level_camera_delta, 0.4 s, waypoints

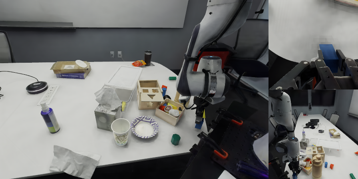R 355 539 510, 12 99 -5, 41 -1 91, 30. Camera 609, 2 57 82, 100 -3 0

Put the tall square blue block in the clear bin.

R410379507496459502470
